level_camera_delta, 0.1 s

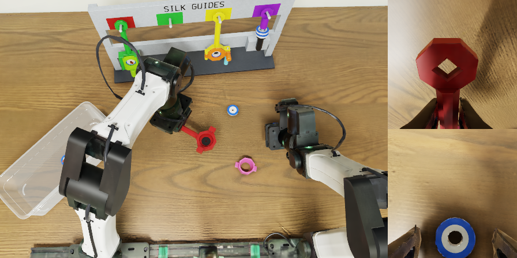R 244 885 303, -8 81 57, 99 0 13, 59. L -37 820 285, 18 98 -11, 51 1 86, 14. Camera 904, 0 95 32, 100 0 0

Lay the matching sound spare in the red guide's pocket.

R500500500500500500499 L500500500500500500486
